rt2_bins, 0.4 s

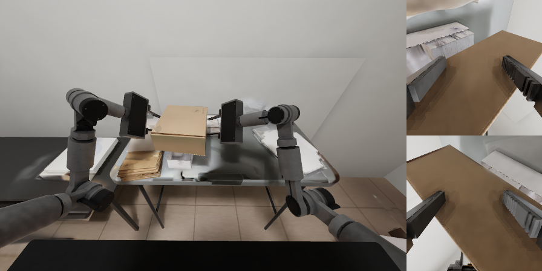R 656 -27 210, 59 58 -56, -71 4 -70, 63. L 664 208 215, 60 -39 -70, 75 -4 67, 63. Base. Head 0 40. Camera 140 1 590, 76 0 -64, 1 -100 0

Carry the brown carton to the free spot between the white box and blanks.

0 128 128 128 128 128 128 84 128 128 128 128 128 128 83 124 113 128 128 128
